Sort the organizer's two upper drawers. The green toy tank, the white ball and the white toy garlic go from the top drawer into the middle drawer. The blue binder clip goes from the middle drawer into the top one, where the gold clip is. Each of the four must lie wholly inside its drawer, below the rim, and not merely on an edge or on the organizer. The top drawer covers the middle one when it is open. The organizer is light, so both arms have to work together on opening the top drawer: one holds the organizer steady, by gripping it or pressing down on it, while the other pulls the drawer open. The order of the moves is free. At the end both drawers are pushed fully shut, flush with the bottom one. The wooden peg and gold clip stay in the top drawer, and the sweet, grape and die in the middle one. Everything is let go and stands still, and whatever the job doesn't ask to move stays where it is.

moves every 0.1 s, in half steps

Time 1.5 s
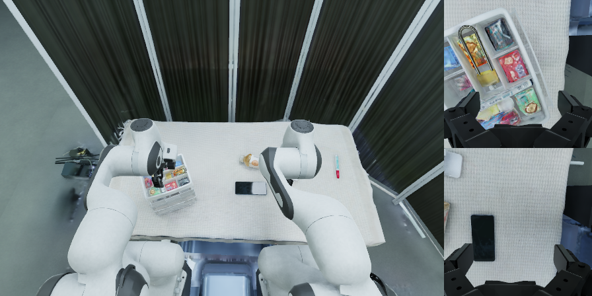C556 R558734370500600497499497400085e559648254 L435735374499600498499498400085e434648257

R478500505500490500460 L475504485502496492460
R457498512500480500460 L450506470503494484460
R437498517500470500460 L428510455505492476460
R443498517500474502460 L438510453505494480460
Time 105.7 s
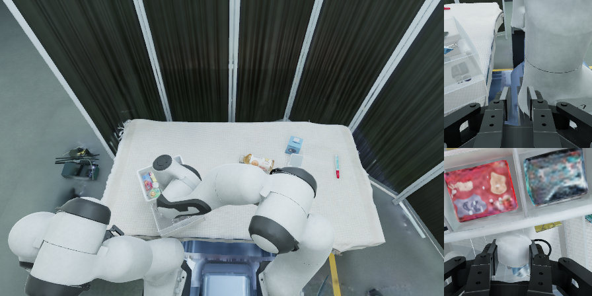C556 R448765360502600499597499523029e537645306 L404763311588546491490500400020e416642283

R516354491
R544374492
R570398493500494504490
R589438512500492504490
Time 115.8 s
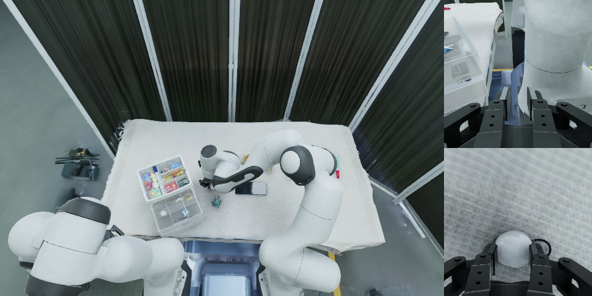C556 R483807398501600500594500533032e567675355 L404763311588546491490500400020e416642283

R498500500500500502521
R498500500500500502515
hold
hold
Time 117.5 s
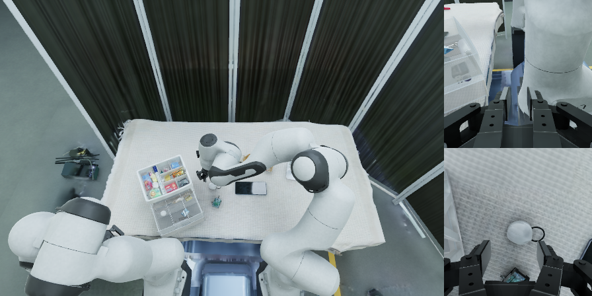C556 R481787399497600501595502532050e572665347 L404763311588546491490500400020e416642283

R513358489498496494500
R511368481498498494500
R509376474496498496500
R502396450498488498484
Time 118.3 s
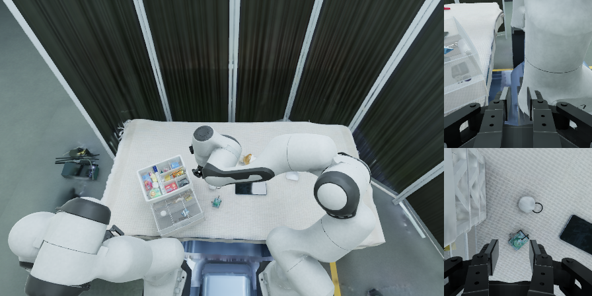C556 R480755385499600506590498544034e579652326 L404763311588546491490500400020e416642283

R487480407502466506500
R482478409504464510500
R476474409505462512500
R481474435501472514500
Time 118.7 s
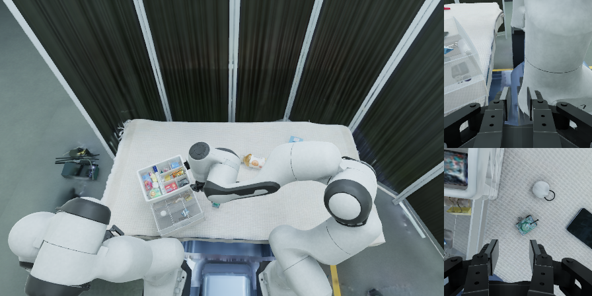C556 R479755370500600509581495558034e582651322 L404763311588546491490500400020e416642283

R467470442501470516500
R453466446501468516500
R445464445503466516500
R427462447503464516500
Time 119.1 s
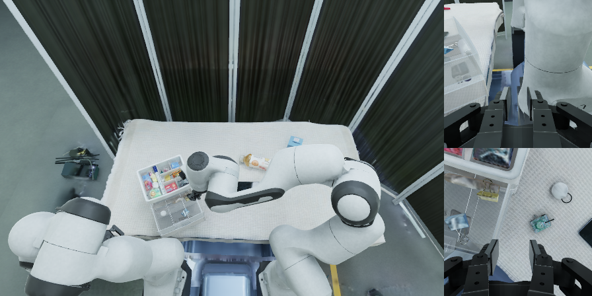C556 R474753362495599511573497568034e585652323 L404763311588546491490500400020e416642283

R414462452503464516500
R402462459503462516500
R425466476503472512500
R421464486502472510500
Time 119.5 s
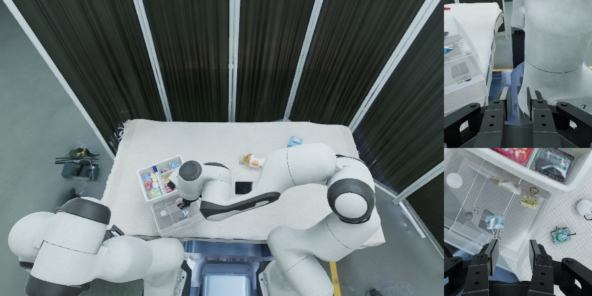C556 R463751353488599511562499579034e582652325 L404763311588546491490500400020e416642283

R416462492502472510500
R402460493505468512500
R418466498504474510500
R414468498504474508500
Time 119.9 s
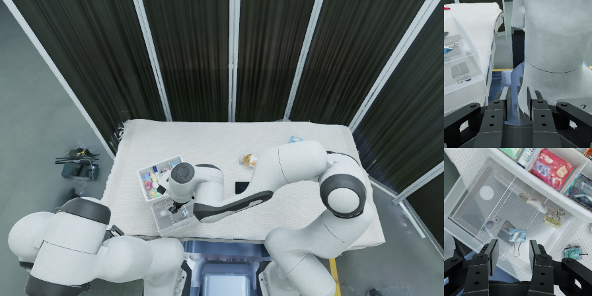C556 R453749350482598510551501586034e577653329 L404763311588546491490500400020e416642283

R408468499506472508500
R396466497506468510500
R392480497506468510500
R400494497506472508500
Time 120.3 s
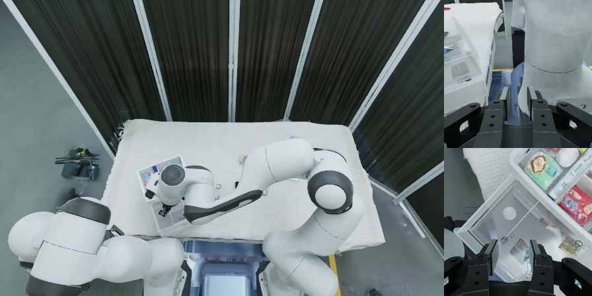C556 R441748347477597509538501593034e569652331 L404763311588546491490500400020e416642283

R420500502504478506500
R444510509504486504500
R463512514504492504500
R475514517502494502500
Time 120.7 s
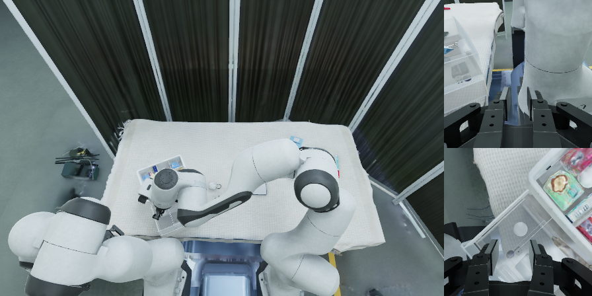C556 R434752345475596508532500595034e561652332 L404763311588546491490500400020e416642283

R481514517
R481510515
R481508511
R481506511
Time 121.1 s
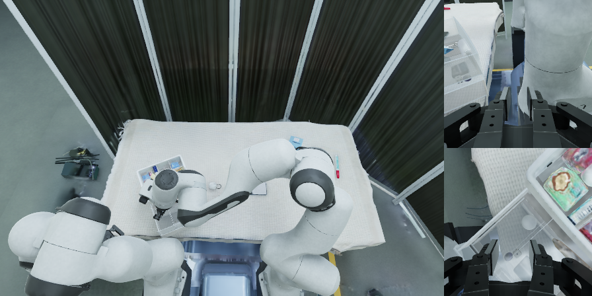C556 R434755346475597507531501595034e559653333 L404763311588546491490500400020e416642283

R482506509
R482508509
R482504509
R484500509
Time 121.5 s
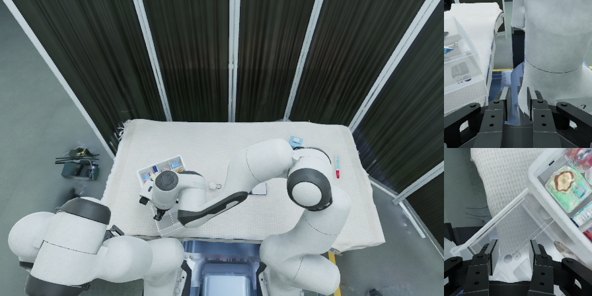C556 R434757346475597507531501595034e558653333 L404763311588546491490500400020e416642283

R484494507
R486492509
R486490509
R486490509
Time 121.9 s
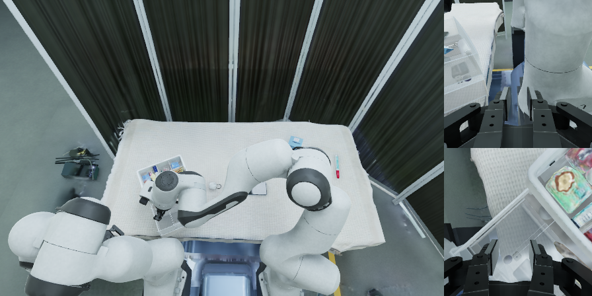C556 R433758346475596507531501595034e557653333 L404763311588546491490500400020e416642283

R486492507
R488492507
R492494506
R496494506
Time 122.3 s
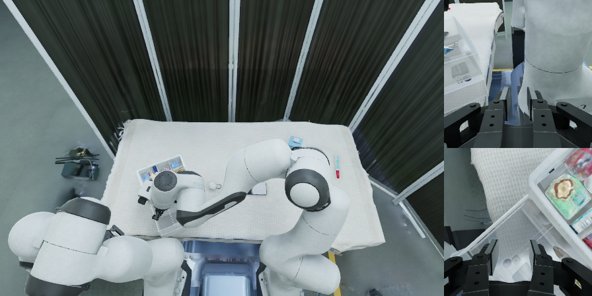C556 R432757347474596508530500595034e557653333 L404763311588546491490500400020e416642283

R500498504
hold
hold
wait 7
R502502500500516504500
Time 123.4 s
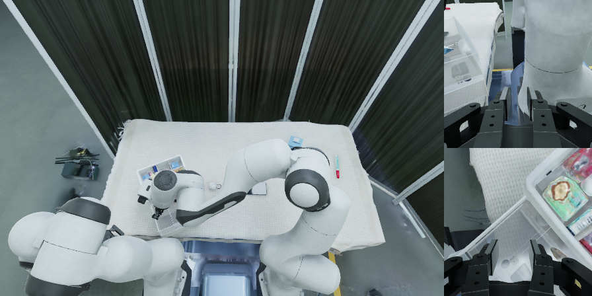C556 R432757348474596509530499595034e556652332 L404763311588546491490500400020e416642283

R500504504502532508500
R500506508503546512500
R501508512507552514500
R505510516509554514500
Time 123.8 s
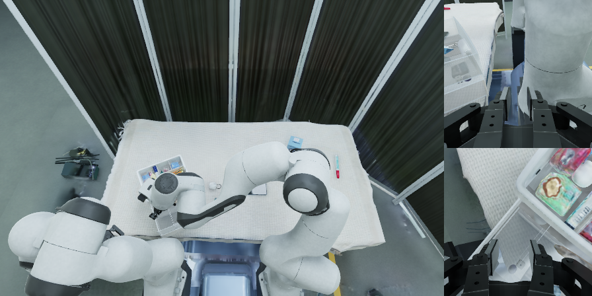C556 R431757348471595513548503588034e554650328 L404763311588546491490500400020e416642283

R507510520511556513500
R507510522511556513500
R507510522511556515500
R507510522511556515500
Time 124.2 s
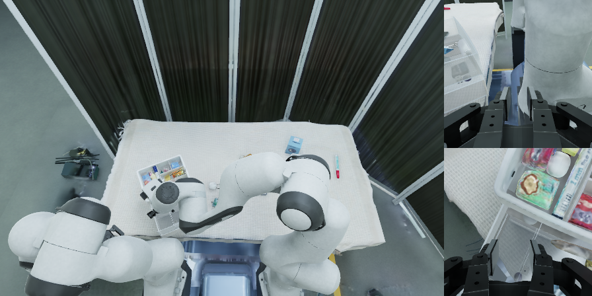C556 R431758350470593523569504573034e549646318 L404763311588546491490500400020e416642283

R507510520509556516500
R505510516509556514500
R501510512509556516500
R497512512507546514500
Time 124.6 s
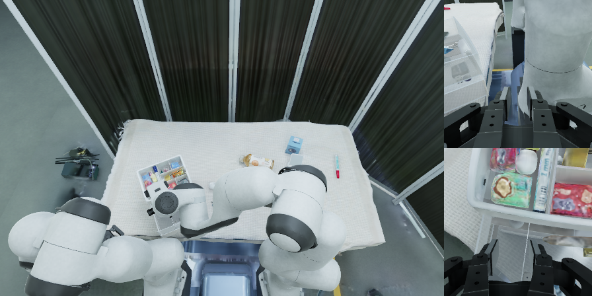C556 R432760352473590534585506552034e543644308 L404763311588546491490500400020e416642283

R491514512505534512500
R489520515500520508500
R487526517498512506500
R485530511494506504500
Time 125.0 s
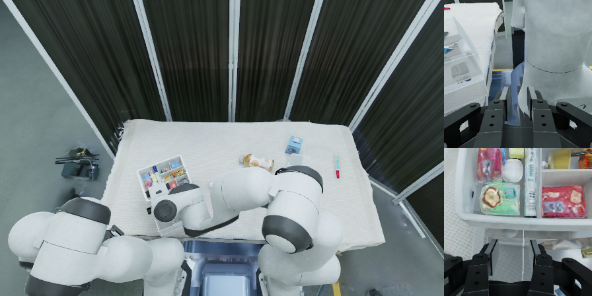C556 R432761355474587542590506544034e541644307 L404763311588546491490500400020e416642283

R484530501490504504500
R484530497490504502500
R484528497490504502500
R484528499492504502500
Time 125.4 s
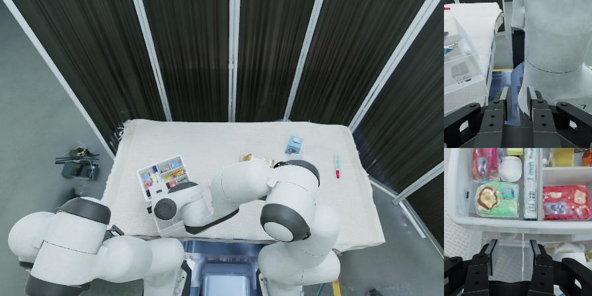C556 R431764357474588541590506544034e541646314 L404763311588546491490500400020e416642283

R484528499494504504500
R484526499494504504500
R486522497494504504500
R488518495494504502500
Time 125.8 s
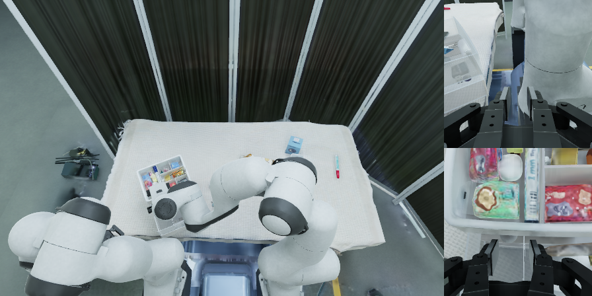C556 R430766357474588540590507544034e540647317 L404763311588546491490500400020e416642283

R488514495494504502500
R490512494494504502500
R490512492494504502500
R490512492494504502500
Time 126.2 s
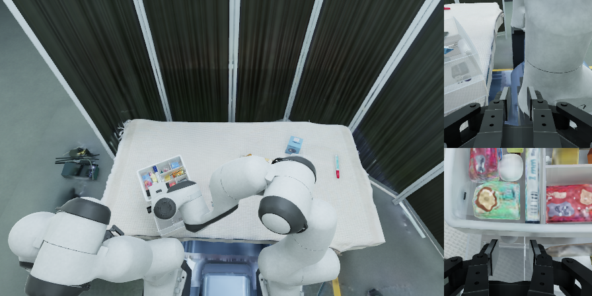C556 R430766357474588540590507543034e540648318 L404763311588546491490500400020e416642283

R492512492494502502500
R494508496
R496506500
hold
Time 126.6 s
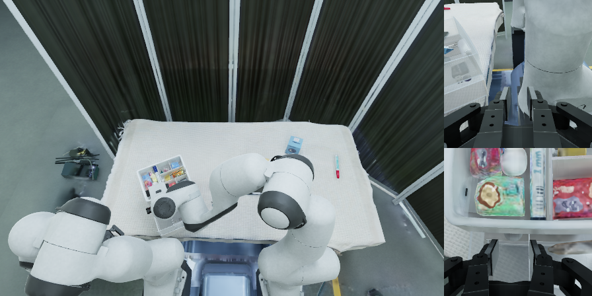C556 R429767357473589538590509542034e540649321 L404763311588546491490500400020e416642283

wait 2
R502496500
R502496498
R502496500
R502496500
R502496500
R502496500
R500502504
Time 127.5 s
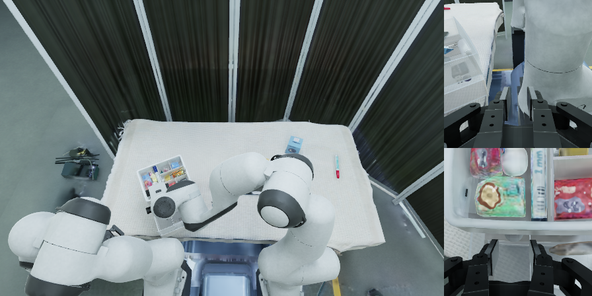C556 R429768357473589538590509542034e540649322 L404763311588546491490500400020e416642283

R498508508
R495514512
R493520514
R492520510
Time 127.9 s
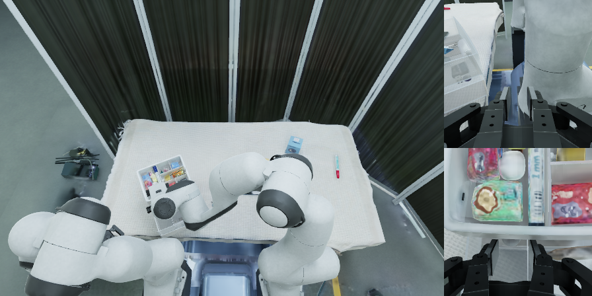C556 R429768358473588540590508542034e539650322 L404763311588546491490500400020e416642283

R490522506
R490524504
R488524505
R488524505
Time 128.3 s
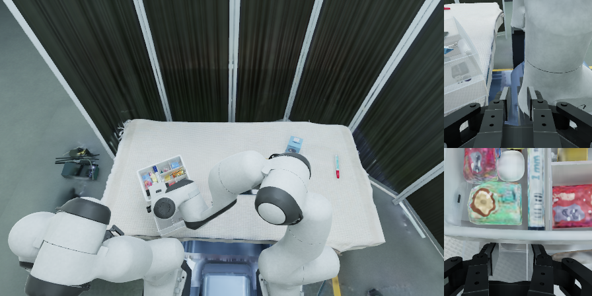C556 R428770359474588540590508542034e539651324 L404763311588546491490500400020e416642283

R488524505
R488524505
R490520502
R492518502
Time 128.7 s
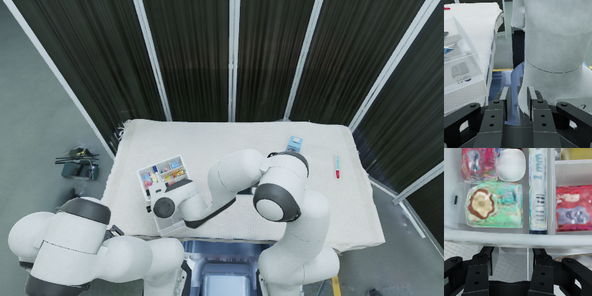C556 R428771360474588540590508542034e538652326 L404763311588546491490500400020e416642283

R494514500
R494512500
R494512500
R494512500
R494510498
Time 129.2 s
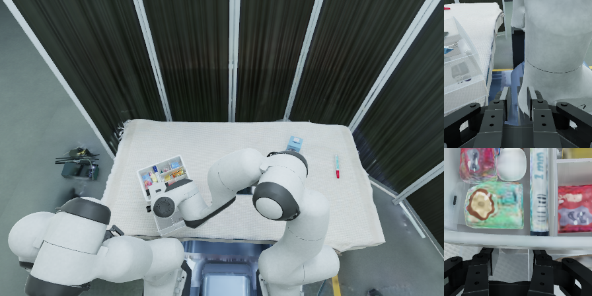C556 R427772360473588539590508542034e538652327 L404763311588546491490500400020e416642283

R496508498
R498506500
R500502500
hold
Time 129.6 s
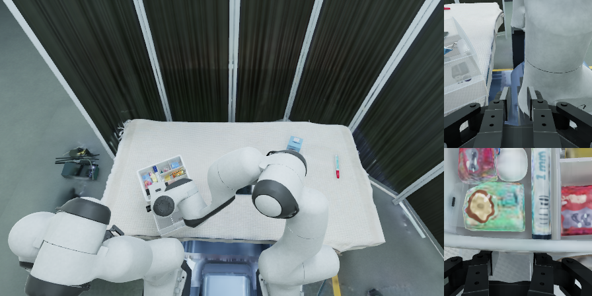C556 R427773361473588539590509542034e538653328 L404763311588546491490500400020e416642283

R502502496
R502502496
R502502496
R502502496
R502502496
R502502496
R502502496
R502502496
R502504496
R502504494
R502506494
R502506494
R502506494
R502506494500502500466
R502506494500502500466
R502506494500502500467
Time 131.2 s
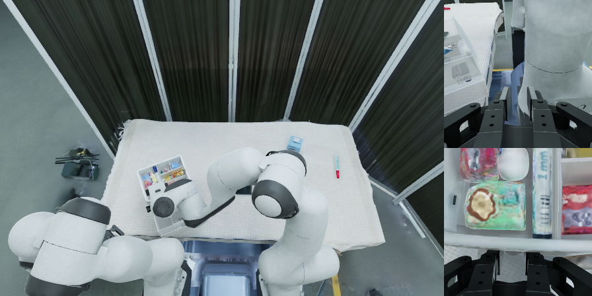C556 R427773360473588539590508542022e537653328 L404763311588546491490500400020e416642283

R504500498498502500479
R504500498498502500478
R504500498498502500478
R504500498
R504500498
R504500498
R504500498
R504500498
R504500498
R504500498
R504500498
R504500498
R504500498
R504500498
R504500498
R504500498
R504500498
R504500498
R504500498
R504500498
R504500498
R504500498
R508494490
R511486483
R515480475
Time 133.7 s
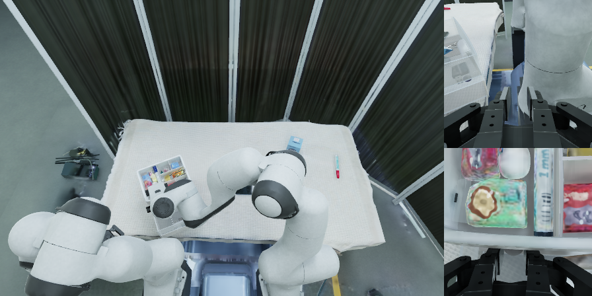C556 R427773359473588539590508543022e538653328 L404763311588546491490500400020e416642283

R519472471
R525454469496494500490
R529436473498486498490
R533426480500478496490 L526508509500502500480
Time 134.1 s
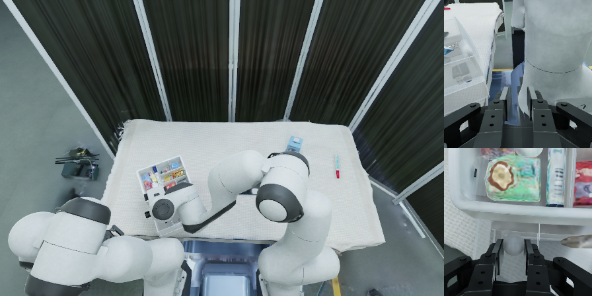C556 R427771353472590534589510545022e539651325 L404763311588546491490500400020e416642283

R538426494504476494490 L555518517500502500480
R536442506508480496490 L563520521500502500481
R537462514510476494490 L579526526500500500495
R533476514508470490490 L586528530
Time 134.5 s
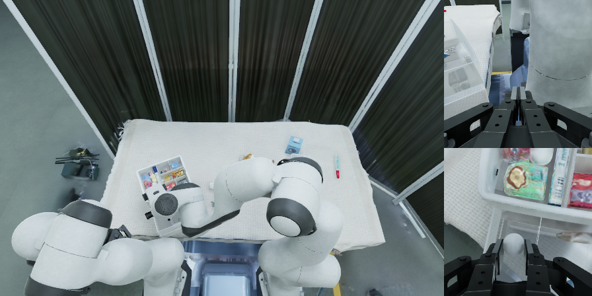C556 R430762349470591529581509557022e545646316 L412765313589545489488500401001e417643281

R527486517506472490490 L575524528
R523486515504468490490 L575520524
R523486511499462488490 L573518522
R522486505495460488490 L573514520
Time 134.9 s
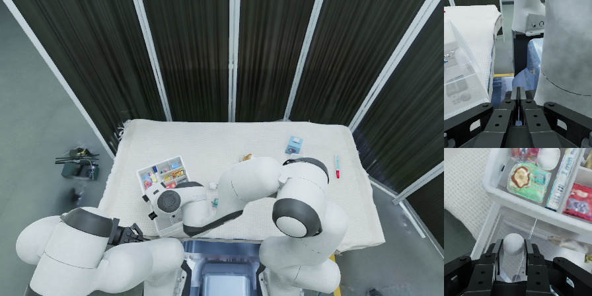C556 R432760349470591528572503569022e548645315 L422768315589544489488500401001e418643277

R520486501491460488490 L569512519
R516488501492466492490 L561510517
R516486501492462490490 L541506514
R516482501492458490490 L525504511
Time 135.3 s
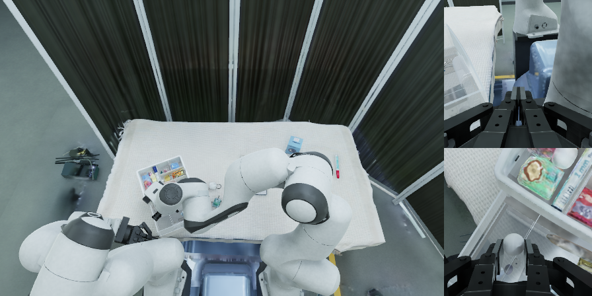C556 R434760348472594520556500583022e554648324 L430769317589544488487500401001e420644272

R518478501493454488490 L512504509
R516474503491452488490 L506504508
R512476505494466492490 L506504506
R512476505492466492490 L506504504
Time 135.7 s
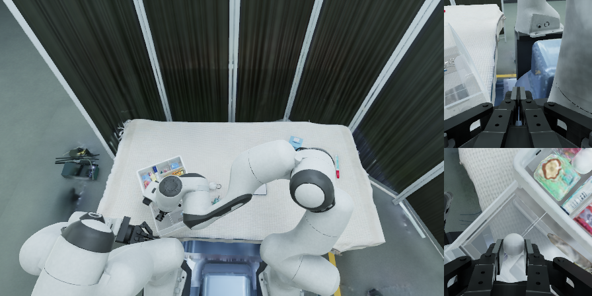C556 R436758347474596512537498593022e560653333 L431770318589545490488500401001e420644270

R514478503494462490490 L506502504
R512480505496470492490 L504500502
R512478503494468492490
R514476501494462490490
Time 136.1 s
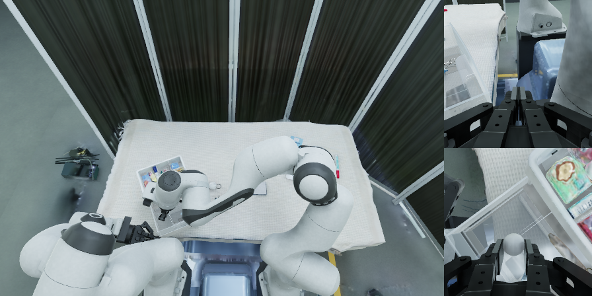C556 R438757346477597507521497598022e563656338 L432770318589546491489500401001e421644269

R512478503494470492490
R508480506494480496490
R504484506494490498490
R504486506496494498490
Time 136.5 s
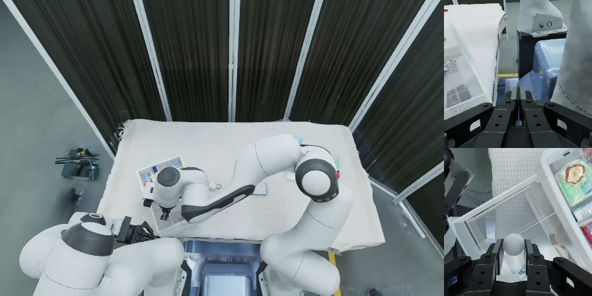C556 R438756346479598504511498599022e564658340 L432770318589546491489500401001e421644269

R504486508
R502486508
R502488510
R504492510
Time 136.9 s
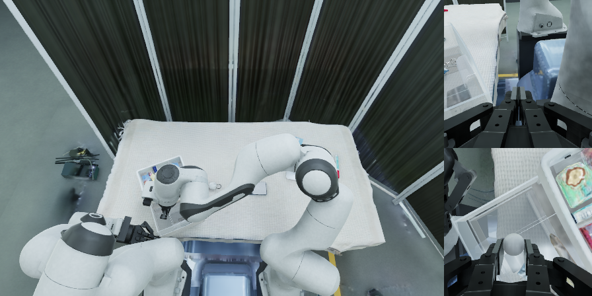C556 R438755346479598502510500600022e565658340 L432770318589546491489500401001e421644269

R506496508
R506500504
hold
R502504498
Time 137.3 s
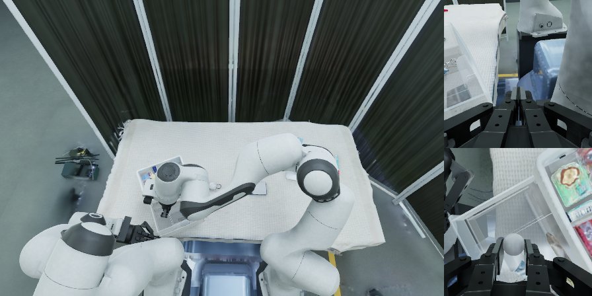C556 R439754347479598502510500600022e565658340 L432770318589546491489500401001e421644269

R502504498
R502504498
R502504498
R502504498
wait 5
L493500512
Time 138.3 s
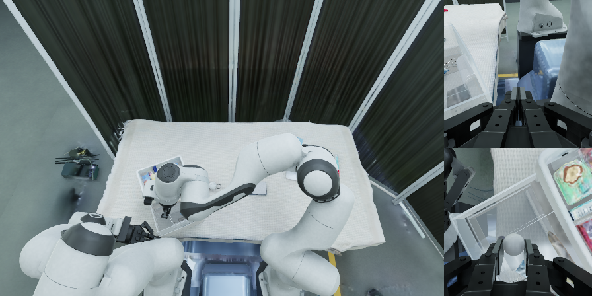C556 R439755347480598502509500600022e565658340 L432770318589546491489500401001e421644269

L487500527
L480500543
L475502555498500502499
L465504570496484506499
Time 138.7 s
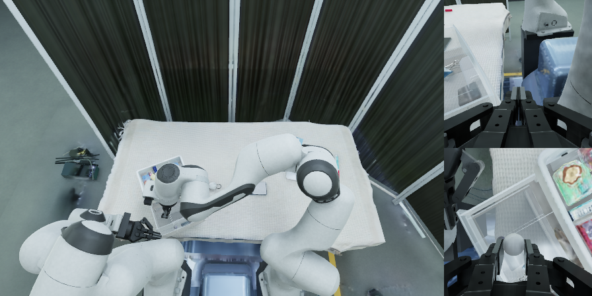C556 R439755347480598503509499600022e565658340 L430769324588547493491502400001e420644270

L460506580494470508499
L456506588493458512499
L456504592495454514499
L467502570496466510499
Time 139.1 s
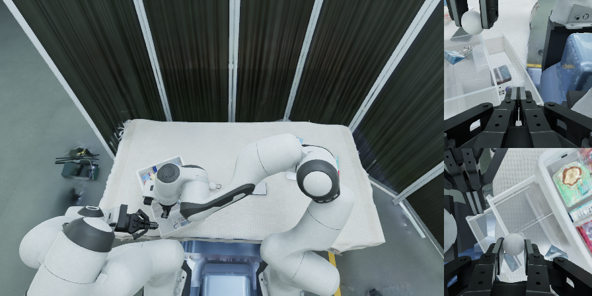C556 R439755347480598503509499600022e565658340 L425770334586551505507499400001e419644272

L471496565498468508499
L473492563500468508499
L473490563502466508499
L481488553502472506499
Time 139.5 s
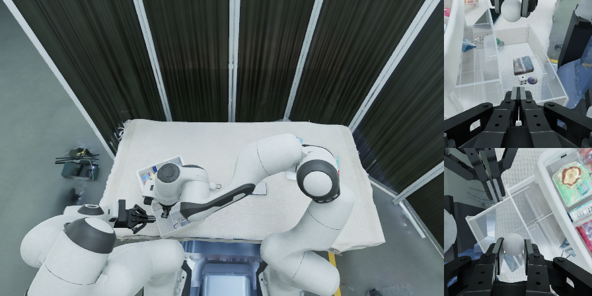C556 R439755347480598503509499600022e565658340 L421771342581556517522497402001e420644272

L484488547504476504499
L490488543504478502499
L494490538504480502499
L496490536504482502499
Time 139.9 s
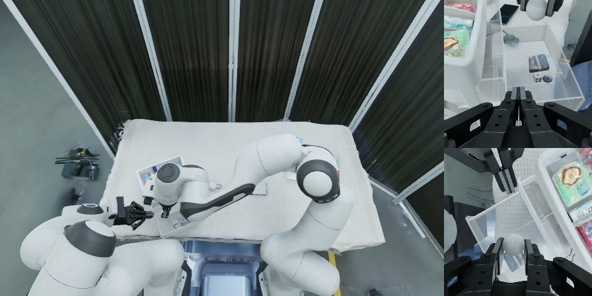C556 R439755347480598503509499600022e565658340 L418771347578558523530498405001e420644270

L499492528504486500499e511502487
L501492528504486500499e509502490
L501492528504484500499
L499494528504484500499
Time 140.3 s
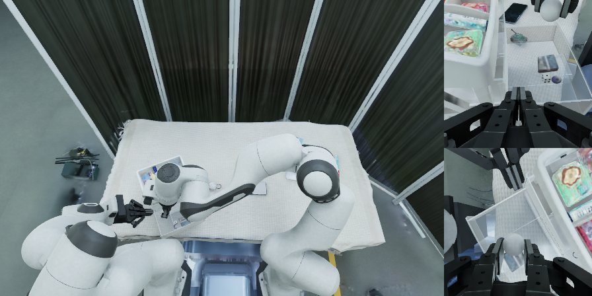C556 R439755347480598503510499600022e565658340 L417770349576559527534499406001e421644270

L501494524504486498499
L503494518504490498499
L505494514504492498499
L505494512504494498499
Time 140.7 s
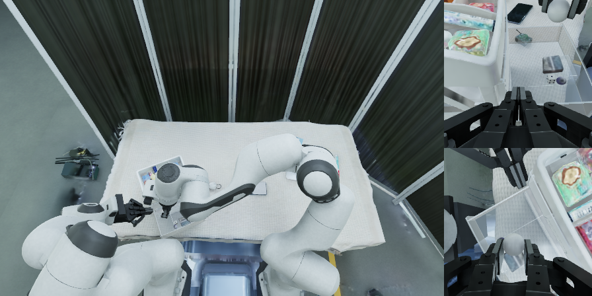C556 R439755347480598503510499600022e565658340 L417770351576559529537499407001e421644270

L505494512502494498499
L505494512502494498499
L506496510502494500499
L506496506
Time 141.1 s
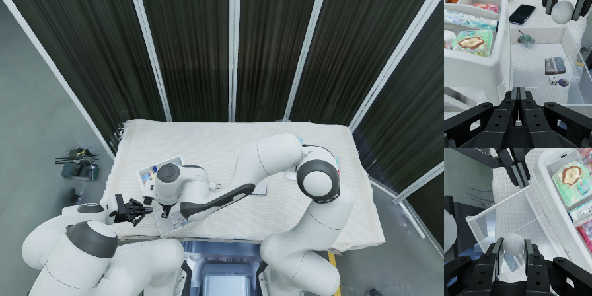C556 R439755347480598503510499600022e565658340 L417770352575558531539499408001e421644270

L506496506
L504496504e504500496
L502496502
hold
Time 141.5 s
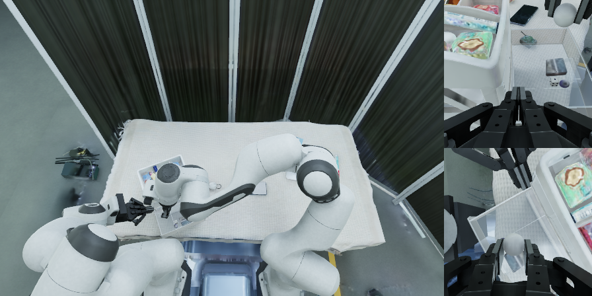C556 R439755347480598503510499600022e565658340 L417770352575558532540500408001e421644269

hold
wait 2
L495498488500506498499
L493498474500512498499
L468494458500516498499
